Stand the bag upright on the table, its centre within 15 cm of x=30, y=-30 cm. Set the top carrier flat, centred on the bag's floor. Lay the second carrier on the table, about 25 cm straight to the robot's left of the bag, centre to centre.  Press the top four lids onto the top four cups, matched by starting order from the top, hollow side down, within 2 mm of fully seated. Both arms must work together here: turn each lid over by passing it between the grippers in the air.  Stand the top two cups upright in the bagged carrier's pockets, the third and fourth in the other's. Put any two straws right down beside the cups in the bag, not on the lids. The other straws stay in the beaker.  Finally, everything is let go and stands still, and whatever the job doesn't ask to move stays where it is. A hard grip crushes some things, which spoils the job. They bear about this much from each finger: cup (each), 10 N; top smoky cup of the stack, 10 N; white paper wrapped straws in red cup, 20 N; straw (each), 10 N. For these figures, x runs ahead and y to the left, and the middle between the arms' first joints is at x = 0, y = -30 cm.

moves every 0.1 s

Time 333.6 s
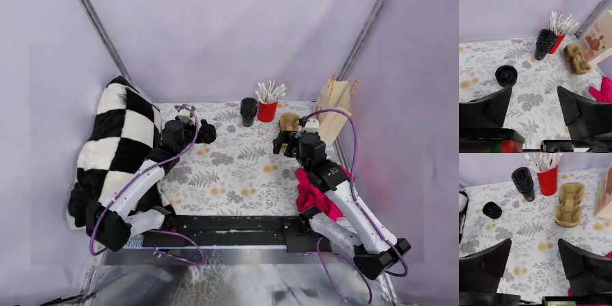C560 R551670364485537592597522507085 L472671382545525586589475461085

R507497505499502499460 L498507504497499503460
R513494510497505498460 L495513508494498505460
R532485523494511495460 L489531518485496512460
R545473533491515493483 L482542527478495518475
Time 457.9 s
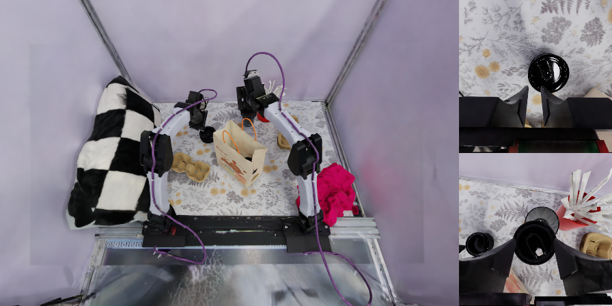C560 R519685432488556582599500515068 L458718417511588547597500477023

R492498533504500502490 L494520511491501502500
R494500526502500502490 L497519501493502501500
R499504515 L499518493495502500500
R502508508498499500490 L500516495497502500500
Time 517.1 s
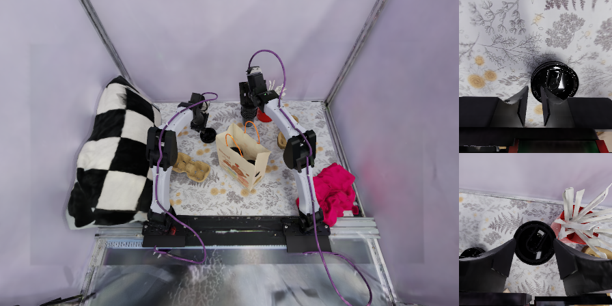C560 R523689443489554583599501513068 L458727419510591541597501475023

R499549496489498496490 L499504498
R502556491486498495490 L500504497
R504565487483498494490 L500502498
R505571483481498493490
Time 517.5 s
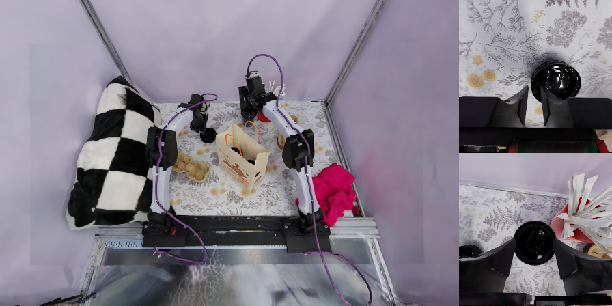C560 R523696442490559580599499513068 L458728419510591541597500475023

R505568483481498493490
R506570481480498493490
R506569481480498493490
R506569481481498493490
R506568481481498493490
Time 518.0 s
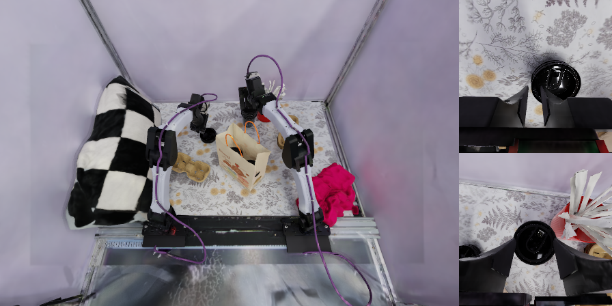C560 R523697442490559580599499513068 L458728419510591541597500475023

R507568481481498493490
R507568480480498493490
R507568480480498493490
R507568480480498493490
R507568480480498493490
R507568480480498493490
R507568480480498493490
R504546487487499495490 L500499500500499500476
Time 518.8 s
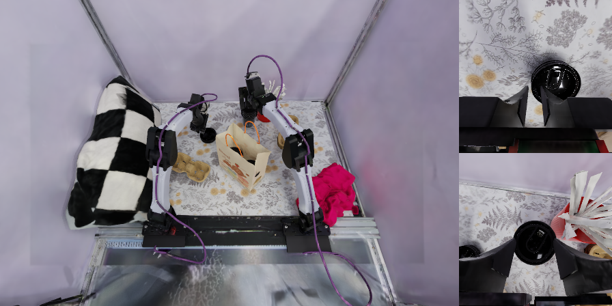C560 R523697442490559580599499513068 L458728419510591541597500475019

R501524495494499498490 L500499500500499500476
R499504501500500500490 L500499500500499500486
R497484508506500503490 L500499500500499500493
R498485506505500502490 L500499500500500500493
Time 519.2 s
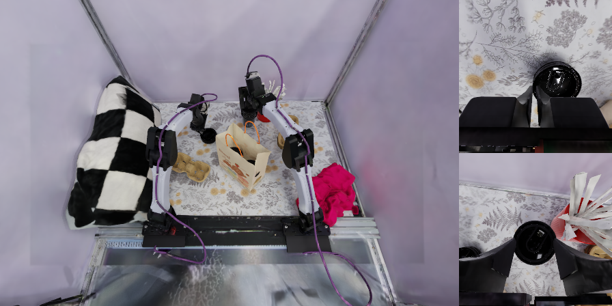C560 R523697442490558581599499513068 L458728419510591541597500475007

R498486505504500502490 L500499500500500500493
R499483503504500502490
R500480502505500502490
R500475500505500502490 L500495501501500500493
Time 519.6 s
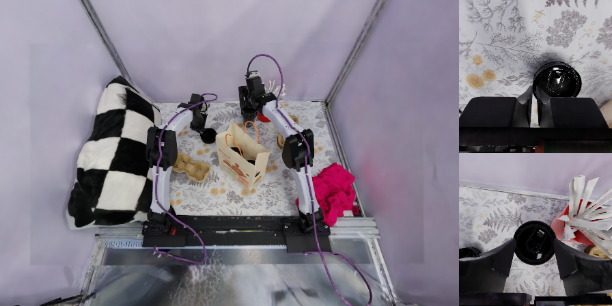C560 R523696443490558581599500513068 L458728419510591541597500475007

R501469498506500503490 L501491501502500499493
R502457495508500503490 L501482502504500499493
R503445493510500504490 L501474503506500498493
R505435490511500505490 L501460504509500498493
R506432488512500505490 L501445504512500497493
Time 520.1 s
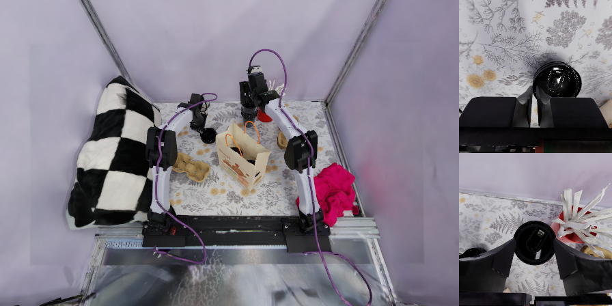C560 R523685442488552585599501513068 L458727419511590542597500475007

R506436486511500505490 L488435496512498497493
R507442485510500504490 L474431487510497497493
R506453486508500503490 L456436474506495498493
R506462486506500502490 L442446464501493500493
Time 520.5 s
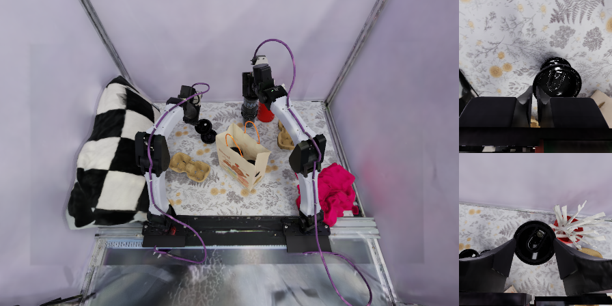C560 R524670439486543589599504513068 L453710418512585551598500478007

R505475490504500502490 L438455458499493500493
R504483492 L440459455499494500493
R503490494 L444460453500494500493
R502494495 L445459452501493500493
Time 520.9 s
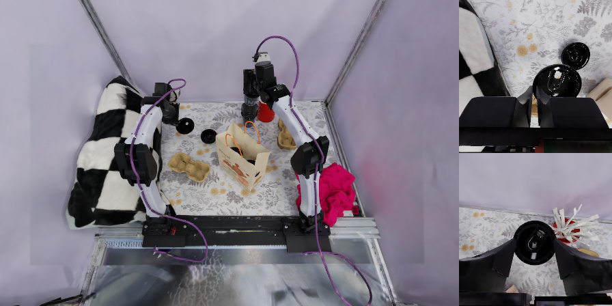C560 R525664437486540590599505513068 L430694407505585553600500491007

R502494495 L446458453503491500493
R502493496 L447459453504490500493
R502493496 L447461452506489500493
R502494497 L448462453507488500493
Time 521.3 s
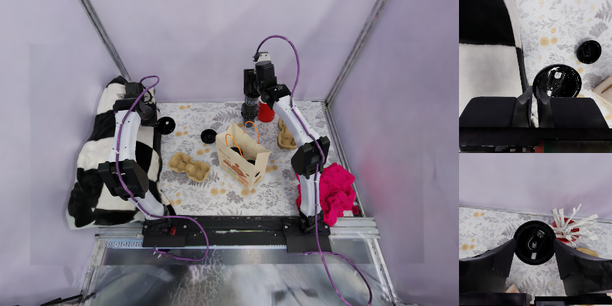C560 R525663436486540591599505513068 L411680395497581558600500506007

R501497498 L449463453508486501493
L450462455509485501493
R500505501 L456466459509486502493
R500506502 L461470463508488502493
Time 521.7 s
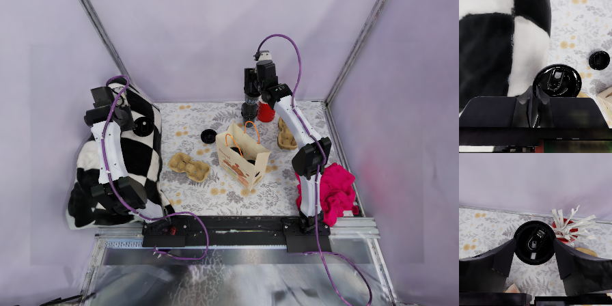C560 R525662436486539591599505514068 L394668382483575564597500525007

R500504502 L474478473507492502493
R500504502 L483484482505495502493
R499504501 L494489491504499501493
R499504501 L499493495
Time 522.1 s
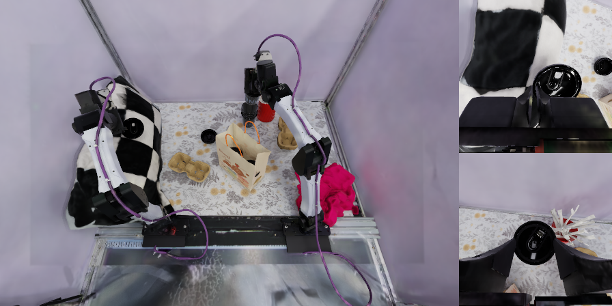C560 R526662436486539591599505513068 L387665376478572565594500533007

R499504501 L501494497502502501493
R499503501 L502494498502502501493
R499503501 L502494498502502502493
R499503501 L502493499503502502493
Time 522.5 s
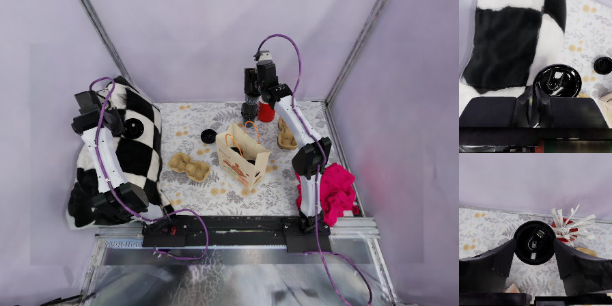C560 R526662436486539591599505513068 L387665376478573565595499532007

R499503501 L501493499503501502493
R499503501 L501495500
R499503501 L500498501
R499502501 L499501502
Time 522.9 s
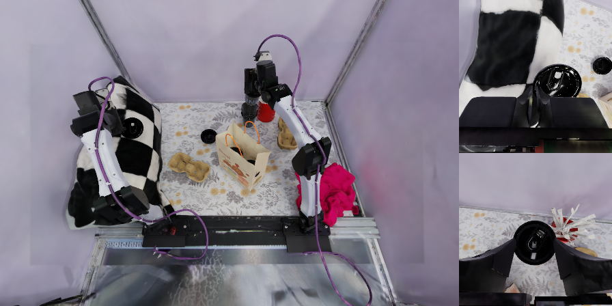C560 R526662436486540591599505513068 L388662375478571567595500532007

R499501501 L499503503
L499503503
L499503502
L499503502
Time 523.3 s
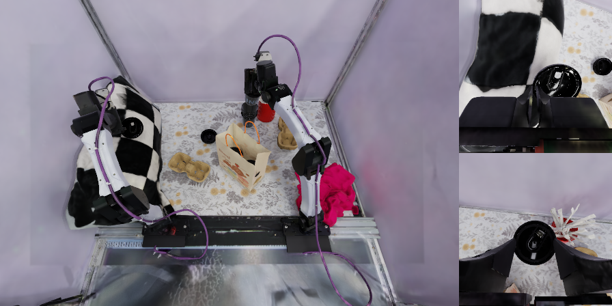C560 R526662436486540591599505513068 L388662375477570568595500532007

L500503501
L500502501
hold
hold
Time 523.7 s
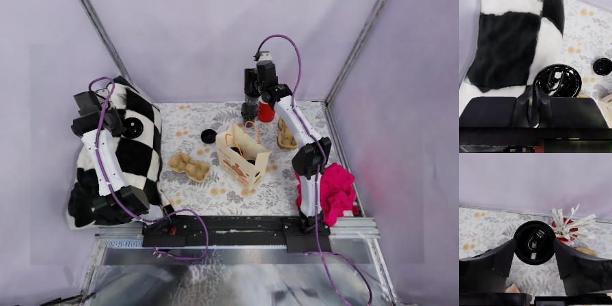C560 R526662436486540591599505513068 L388663375477570568595500532007

hold
R492500496499498499490
R484500490498497499490
R464500475496493498490
R447498461494489498490
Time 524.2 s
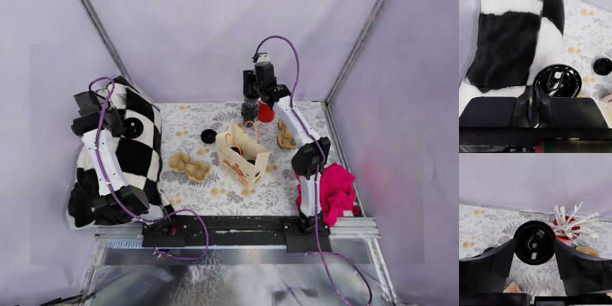C560 R522664434484543589599504516068 L388663376477570567595500532007

R430496448494485497490
R424496441493484497490
R427498439494484497490
R432498441494486496490
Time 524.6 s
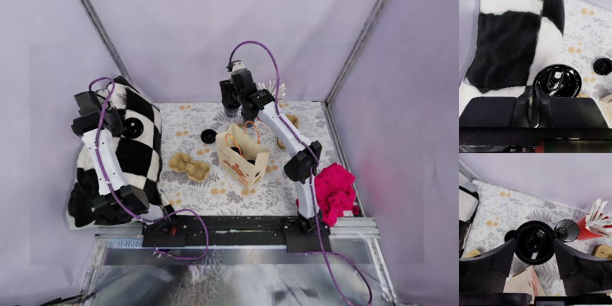C560 R497663417467547582594503535068 L388663376478571567595500532007

R435501442495486496490
R435502443496486496490
R437509441497486495490
R439512441498486495490
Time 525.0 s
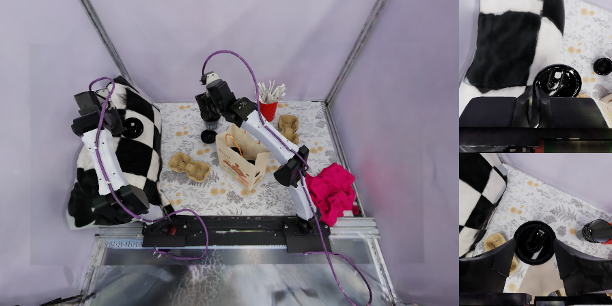C560 R476663401455550574586503550068 L388663376478571567595500532007

R442521442498485495490
R444527444499485495490
R451539446499484495490
R454552448498484495490
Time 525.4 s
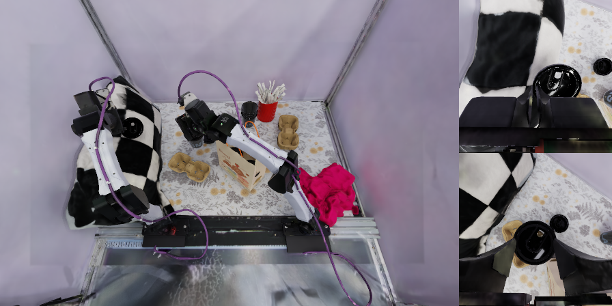C560 R456675381445556562575500566068 L388663376477570567595500532007

R464554453498485496490
R471537457500486500490
R478512469503490505490
R485494478504493507490
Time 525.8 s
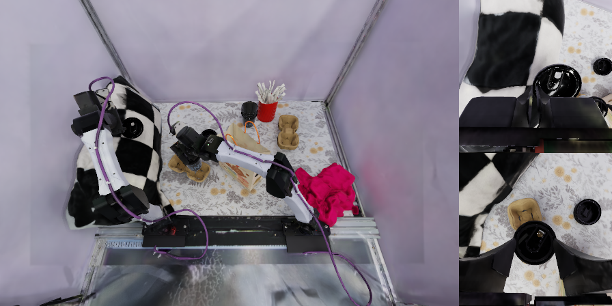C560 R448699368444566551566498575068 L388663376478570567595500532007

R490475488505496509490
R495468493505497509490
R498471494504498507490
R499473494504498505490
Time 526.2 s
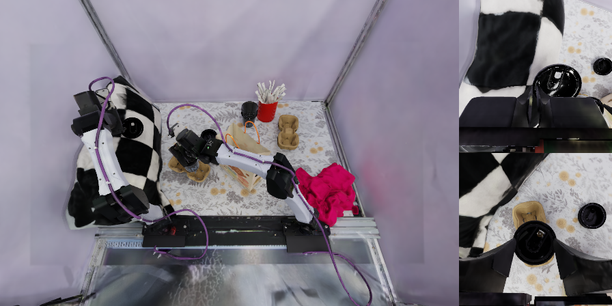C560 R446698367441563551565500576068 L388663376478570567595500532007

R500474494503499505490
R500474494503499504490
R500476495503499504490
R500482496503499503490
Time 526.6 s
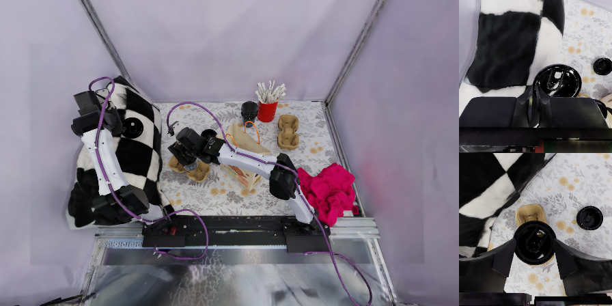C560 R446692366438559551564501577068 L388663376478570567595500532007

R500492498
R501503500
R501510502
R501510502
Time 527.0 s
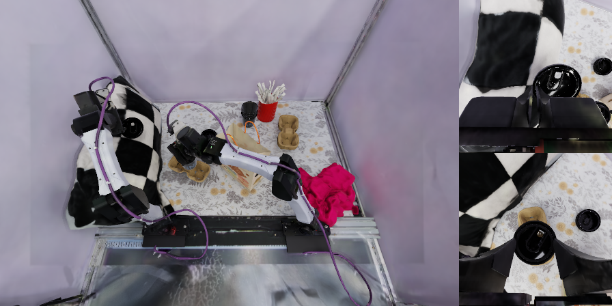C560 R446690365437558552563500577068 L388663376478570567595500532007

R500507502
R500506502
R500506502
R500506502
R500506502
R500506502
R500506501
R500506501
R500505501
R500504501
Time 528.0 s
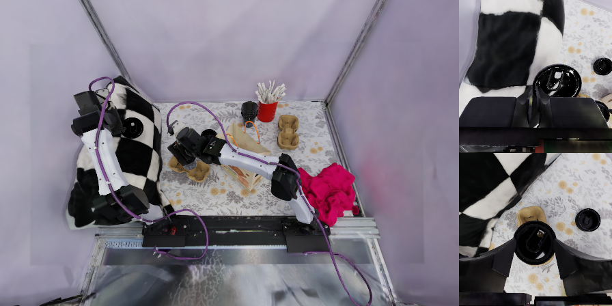C560 R446691366437558552564500577068 L388663376478570567595500532007

hold
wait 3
R496500502
R493501504
R482503510
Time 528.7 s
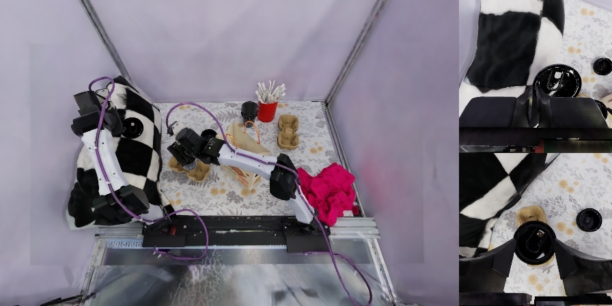C560 R445693366438559552564500577068 L388663376478570567595500532007

R473503515
R466502518
R466506519
R475515514
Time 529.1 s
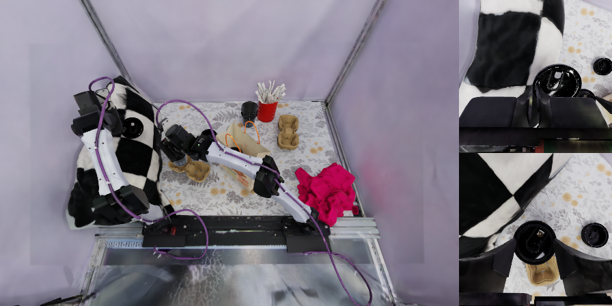C560 R432694373435555553564501577068 L388663376478570567595500532007

R485523508498499497490
R498533500497499495490
R501531499498499497490
R500523499
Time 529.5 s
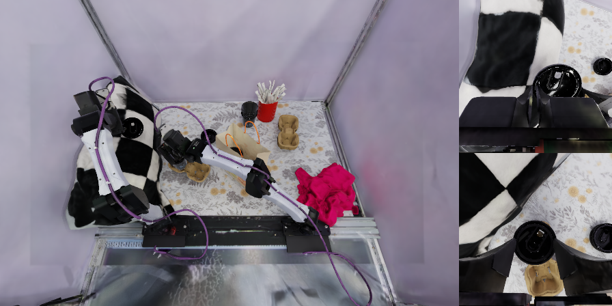C560 R430707374439560552564499577068 L388663376478570567595500532007

R499507500501499503490
R500500498
R501500498
R502500497
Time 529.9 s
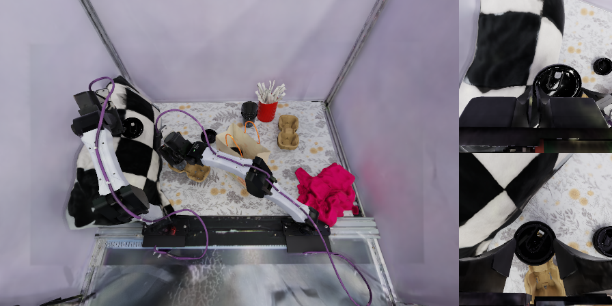C560 R429709375437557553564500577068 L388663376478570567595500532007

R504500496
R505500496
R505500496
R506500495
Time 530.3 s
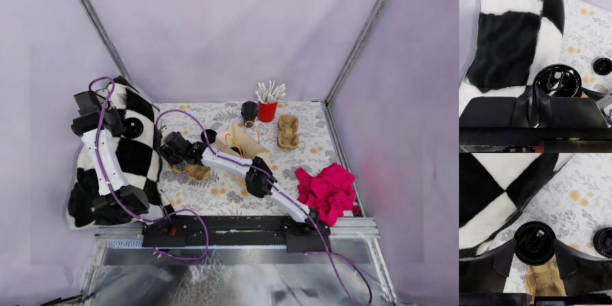C560 R428709375437556553564500577068 L388663376478570567595500532007

R506500495
R505500495
R504500496
R503500497
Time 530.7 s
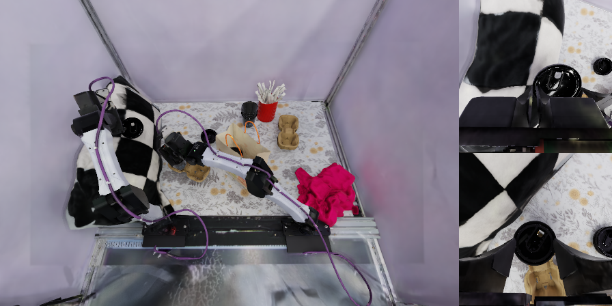C560 R429709375437557553564500577068 L388663376478570567595500532007

R503500497
R503500497
R503500498
R502500499
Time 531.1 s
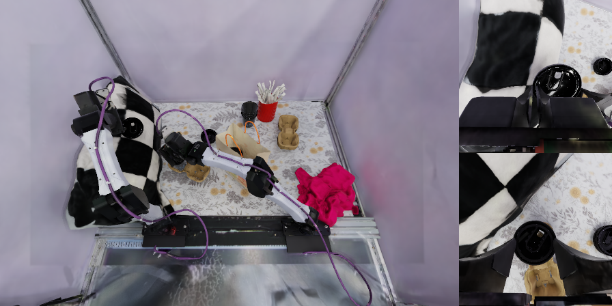C560 R429709374437558552563500577068 L388663376478570567595500532007

hold
hold
hold
R500499501500500500518
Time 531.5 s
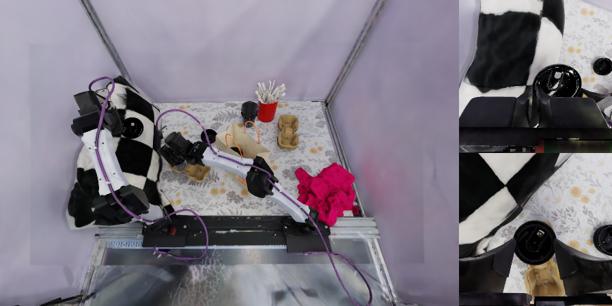C560 R430709374437558551563500577068 L388663376478570567595500532007

R500499501500500500518
R500499501500500500517
R497496502
R494492504503501504500
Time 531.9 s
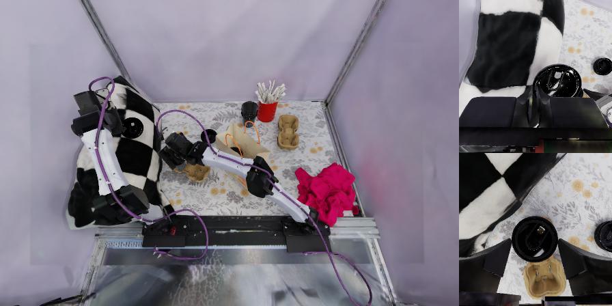C560 R431711373439562549563500578084 L388663376478570567595500532007

R494492505503501504500
R494492505503501504500
R494492504503501504500
R495494504502501503500
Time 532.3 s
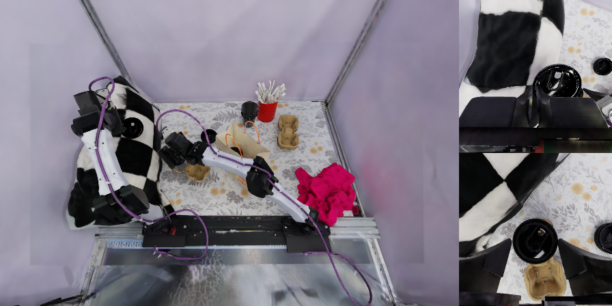C560 R430710373438560550563500578084 L388663376478570567595500532007

R498493502
R501493501
R506482498
R510470496
R522449495499505503500
